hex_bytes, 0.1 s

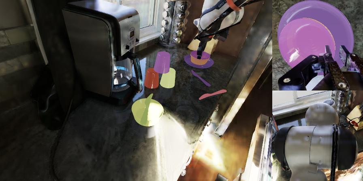R 398 358 830, 14 97 21, -49 25 -84, 24. Camera 430, 1 61 79, 100 -2 0

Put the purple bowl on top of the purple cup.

8007FD7FC800800800B99
